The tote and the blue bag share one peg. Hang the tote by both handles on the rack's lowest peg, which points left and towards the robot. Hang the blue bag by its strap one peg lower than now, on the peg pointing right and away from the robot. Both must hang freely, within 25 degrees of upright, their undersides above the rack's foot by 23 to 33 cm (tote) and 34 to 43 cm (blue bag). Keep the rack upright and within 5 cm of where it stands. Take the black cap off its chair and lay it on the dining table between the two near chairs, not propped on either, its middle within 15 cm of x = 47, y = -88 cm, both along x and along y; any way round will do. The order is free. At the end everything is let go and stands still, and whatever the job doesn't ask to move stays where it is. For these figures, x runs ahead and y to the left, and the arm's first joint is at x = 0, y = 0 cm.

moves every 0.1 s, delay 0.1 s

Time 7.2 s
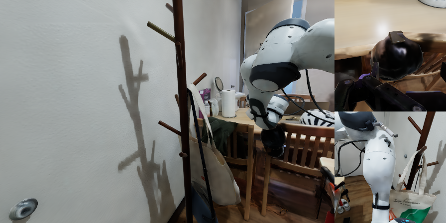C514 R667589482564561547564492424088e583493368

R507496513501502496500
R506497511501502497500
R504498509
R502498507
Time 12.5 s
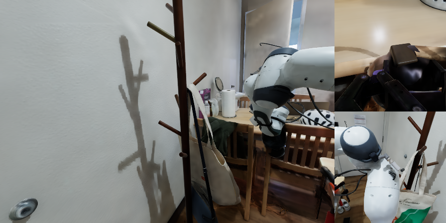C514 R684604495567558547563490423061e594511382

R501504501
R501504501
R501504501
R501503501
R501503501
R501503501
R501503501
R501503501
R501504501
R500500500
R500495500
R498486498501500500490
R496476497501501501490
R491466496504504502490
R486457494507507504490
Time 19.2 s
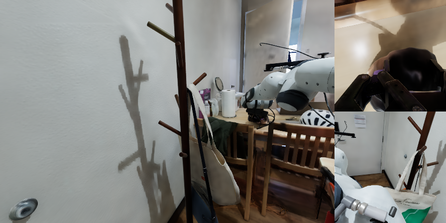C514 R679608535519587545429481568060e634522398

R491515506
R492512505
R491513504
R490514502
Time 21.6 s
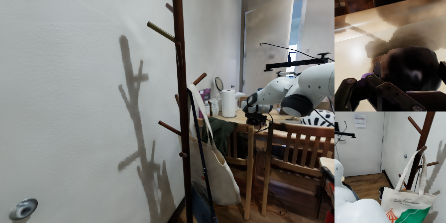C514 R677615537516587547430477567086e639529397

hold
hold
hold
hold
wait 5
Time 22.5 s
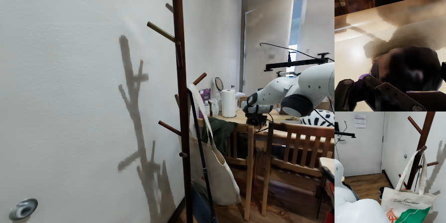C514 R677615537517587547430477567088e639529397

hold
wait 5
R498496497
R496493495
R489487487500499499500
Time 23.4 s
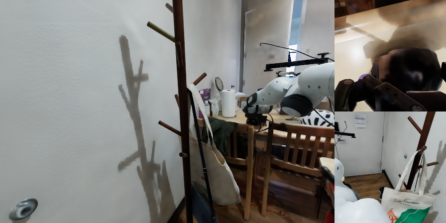C514 R677615537517587547430477567088e638528397

R482481481
R469474472501497496500
R460468464501494493500
R456468461502492491500e441434483
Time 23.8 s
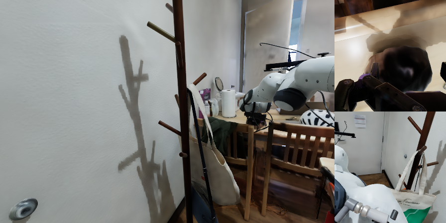C514 R673610534519584550427478565088e628520397

R457471460501492490500e448439480
R461473461501491490500
R475480469500494493500
R478479473501493492500
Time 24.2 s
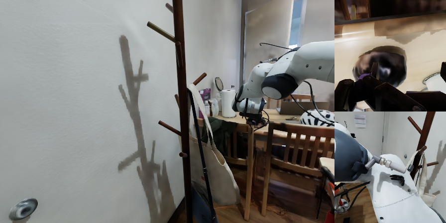C514 R658602526523580556420483557088e613507392

R477476476502492491500
R473472477503491489500
R476476482502493492500
R473475481502492492500
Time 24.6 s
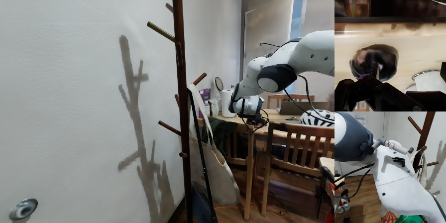C514 R650597520527576560414491551088e605499387

R473474481503491491500
R471471480504490489500
R477476484503492492500
R476478480501491494500
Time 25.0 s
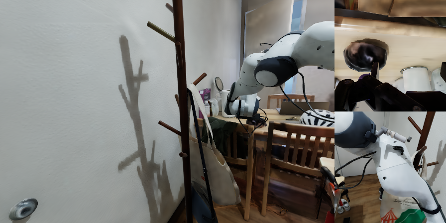C514 R641591514529571564410498543088e598494382

R475478477500490495500
R474476473499489496500
R473477468497488498495
R473479464494487501495
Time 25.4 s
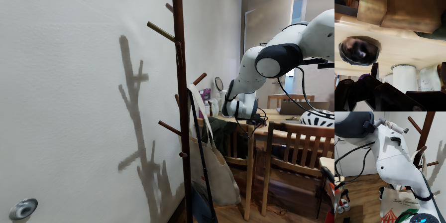C514 R633588507528568567406505534088e597486378

R475481462493486503500
R485481473494490503500
R489481473494490504500e537453490
R488482471493489504500
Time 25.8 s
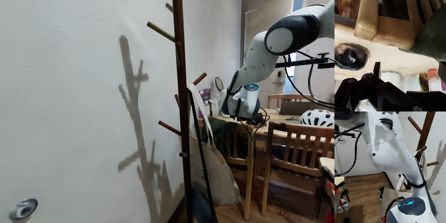C514 R624586495520573565403506523083e603473374

R485487464492488505500
R490487472494491504500
R490486471494491504492
R489486469494490504492
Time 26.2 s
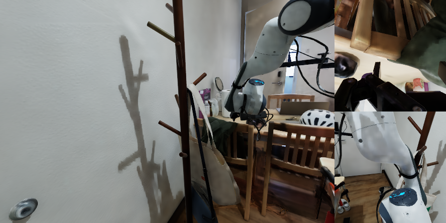C514 R618586485511579561401505511082e611463371

R485488465492489505494
R491488473493491504500
R491486472493491504500
R489486470492490505500
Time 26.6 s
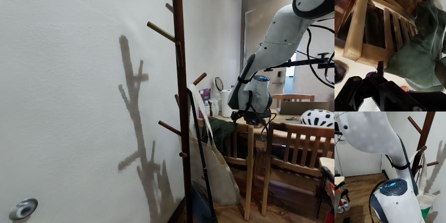C514 R612585474503583556400503501075e617456366

R486486465491489505500
R492487475493491505500
R492482475494492504492
R491478474495491504492
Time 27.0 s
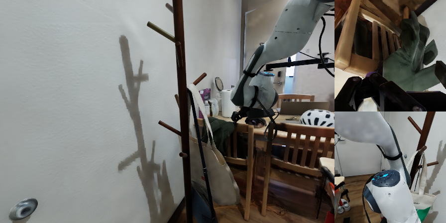C514 R606583463495586550401500490075e622450361

R488475469494490504494
R492478478496493504500
R489468472496491504500
R485460465497489504500
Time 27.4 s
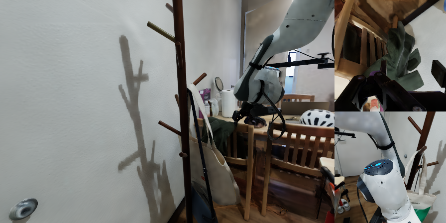C514 R601579453488588545402497480067e626444353

R480452457497487504492
R478445451497486504492
R477441448497486504490
R478440446497486504500
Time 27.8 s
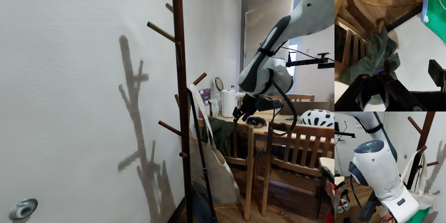C514 R593569440479589540406493466059e631438338

R475441446498487503494
R473442447499488503500
R472449456500491501500
R472456465502495500500
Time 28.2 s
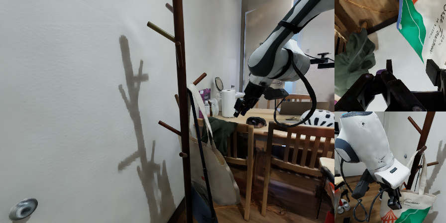C514 R583555424471589534414491450053e637434316

R472461473502497499500
R481472484
R478474488502501498500
R474474490504502497500
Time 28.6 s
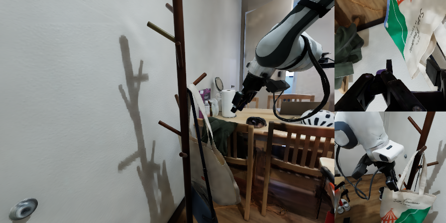C514 R574546413470589534418494443053e640435302

R468472489505502496500
R475475494504503497500
R474472495504503497500
R472470497505503497500
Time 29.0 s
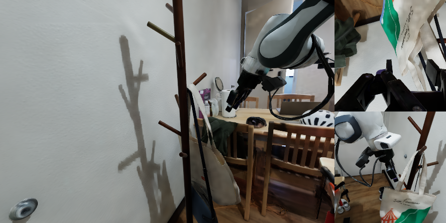C514 R565542407472588538420501440053e639437295

R467468496505503497500
R471470498504504497500
R473472499503504498500
R477473502503504498500
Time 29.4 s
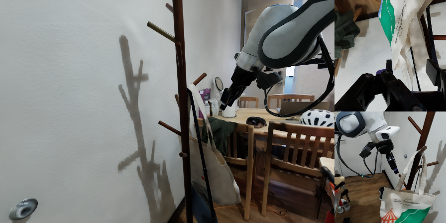C514 R557538402475587543421507439053e638439289

R478475504503504498500
R480476505502504498500
R483478506502504499500
R485479507501505500500
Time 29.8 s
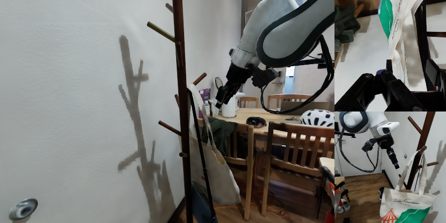C514 R551535400476586545423512438053e636440286

R487480507501505500500
R488481507501505500500
R487481507501505500500
R487481507501505500500
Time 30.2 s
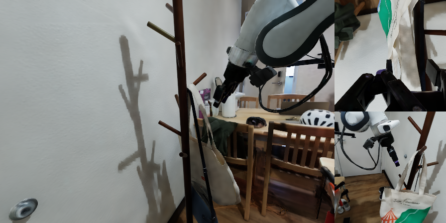C514 R549533398477585547423513437053e635441285

R488481508501505500500
R491482510500505500500
R493483511500505500500
R494484511500505501500
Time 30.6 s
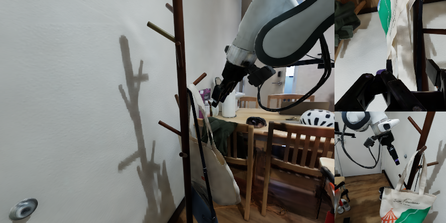C514 R547532397478585547424515437053e635441284

R494485511500505501500
R494485511500505501500
R494487509500504501500
R495490506499503501500
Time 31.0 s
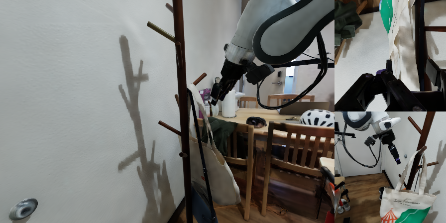C514 R547530399479585548422515439053e634441284

R496496503
R497500501
R498502500
R499503499
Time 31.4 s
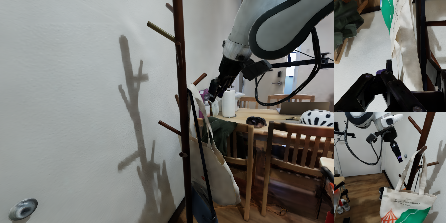C514 R546527400479585548420514441053e633441284

R499502499
R499501500
hold
hold
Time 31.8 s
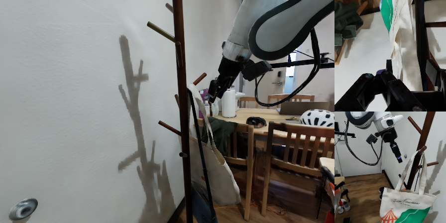C514 R546528400479585548420514441053e633441285

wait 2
R498502501
R496503503
R490508507
R485511511
R480515516501501501500
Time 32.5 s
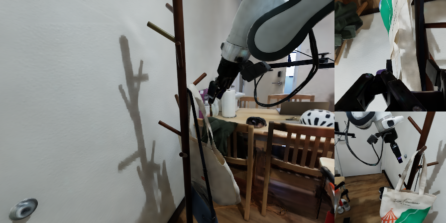C514 R545529401480586548421514441053e632440286

R478518519
R482514516
R483513515
R485511514
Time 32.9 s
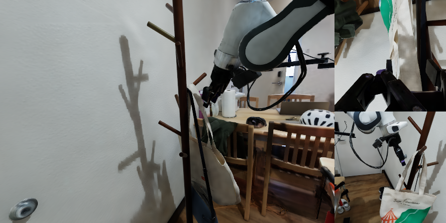C514 R540534405481586548420515441053e627439293

R486511513
R489508510
R490507509
R491506508
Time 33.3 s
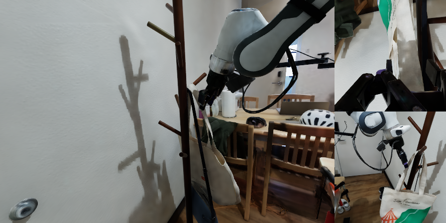C514 R538537408481586548420515441053e623438299

R492506507
R492506507
R494505506
R494504506
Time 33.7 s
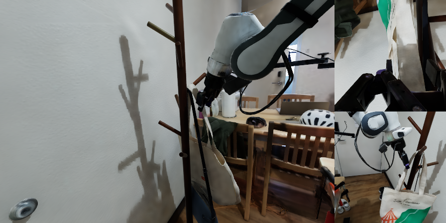C514 R536539410481586548420515441053e622438302

R494504506
R495503504501500502460
R496502503501500502460
R497501502501500502460
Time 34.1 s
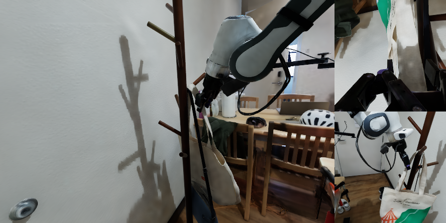C514 R535540411481586548420515441046e621438304

R497501501501500502460
R497500501502500502468
R498500501502500501472
R498500501501500501472
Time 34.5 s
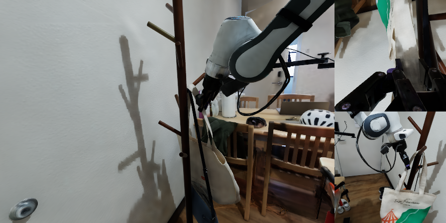C514 R535540411480586548420514442028e621438305

R499500501501500501472
hold
hold
hold
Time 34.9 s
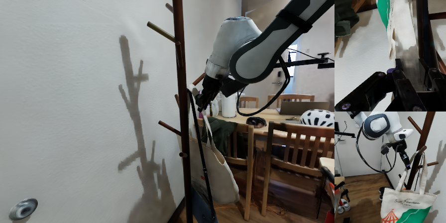C514 R534540412480585548420514441028e620438305

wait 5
R501496500
R502492500
R510482503
R518472506
R532460509
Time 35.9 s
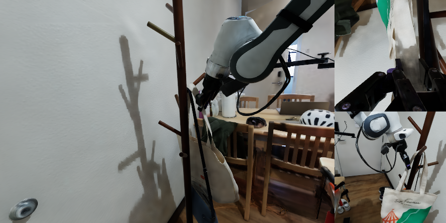C514 R535539413479585549420513442028e621438304

R544454510
R555449510
R561447510
R560451507
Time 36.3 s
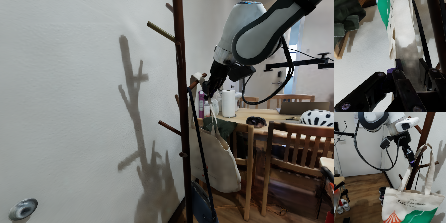C514 R546526419478584550419513443028e627437300

R556456505
R542468498498497499490
R531477493497497499490
R517488489497496499490
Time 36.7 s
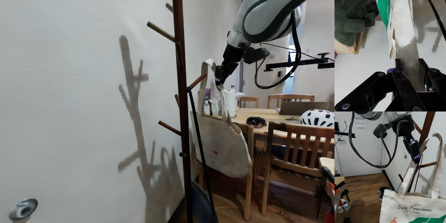C514 R561514425480583551418514445028e633438293

R509494487497496499490
R504498486497496500490
R503499486497496500490
R504499487497497500490
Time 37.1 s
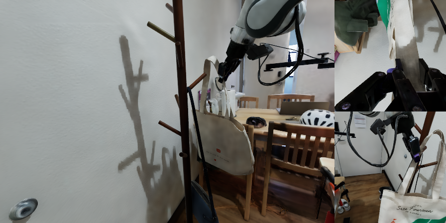C514 R563512425480583551418515445028e634438291

R504498488497497500490
R504498490498497499490
R503498493
R501499496
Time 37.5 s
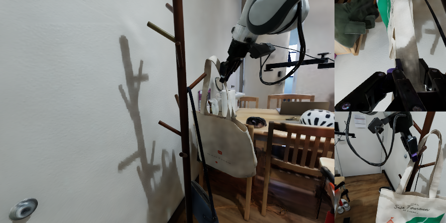C514 R564511422479585549419514442028e635439290

hold
hold
R500501501
R499501502
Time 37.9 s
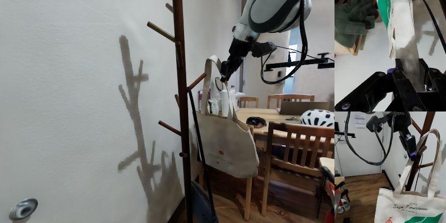C514 R564511421479585549420514442028e636439288

hold
R499501502
hold
R501503497500502500490
R502505493500505500490
R505511482499511500490
R508515472500516500490
R510520463500521500490
R513522459502523499490
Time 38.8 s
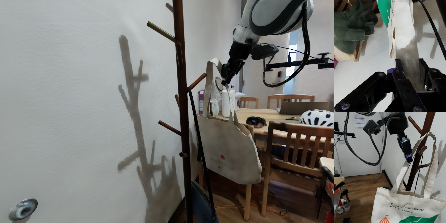C514 R564515417482586548416512447028e636440285

R515519464502522498490
R513520465503522498490
R510521466503522499490
R507523467503522499490
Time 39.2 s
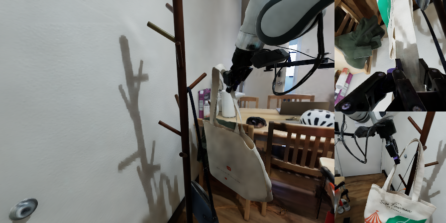C514 R565522405492587549408512463028e634446275

R503526468503521499490
R501527469503521499490
R499528469503521499490
R500521478503517499490
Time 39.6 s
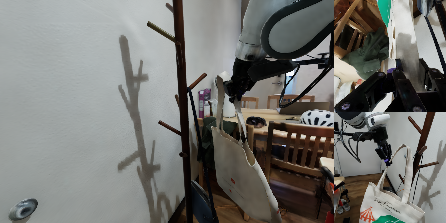C514 R563531393501587549403512480028e632451267

R497521480503517499490
R494523479503517500490
R490527476502518500490
R490520481502515499490
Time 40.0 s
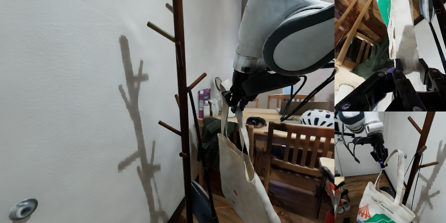C514 R562539385508587549401513494028e630455263

R486519482502515499490
R481520482502516499490
R477524479502517500490
R480520483501514500490
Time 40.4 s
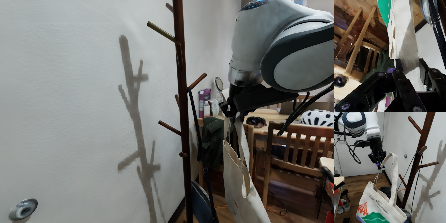C514 R558546377515587548401513506028e626458261

R478522483501514500490
R475524482501515500490
R471528480500517500490
R474523484500514500490
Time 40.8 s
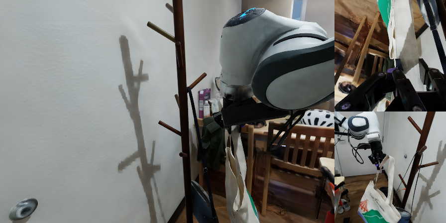C514 R552553371520586546403513518028e620460261

R471523485500515500490
R468523486499516500490
R464527484499518500490
R470522488500515500490
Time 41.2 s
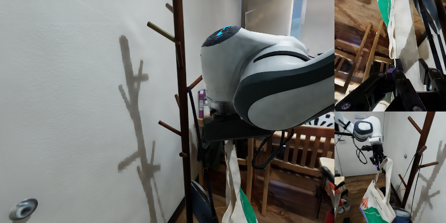C514 R545561366526586543406514530028e612463262

R467521490500515500490
R465522491501516500490
R460525491501518500490
R466520494502515499490
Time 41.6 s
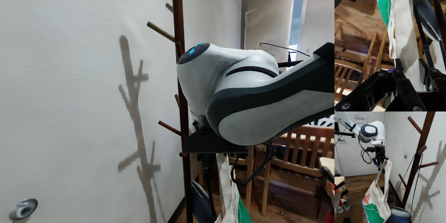C514 R536568362531587538410514542028e602466266

R464521498502516499490
R462522500502517499490
R457524500502519499490
R453525505502521499490
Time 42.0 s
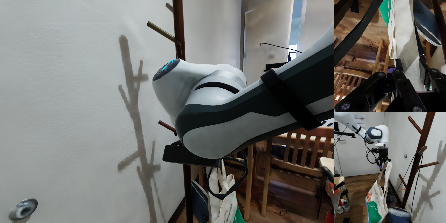C514 R526574360536588533417514554028e591473270

R451524509502521499490
R452523512502521499490
R452522515502521499490
R451521516502521499490
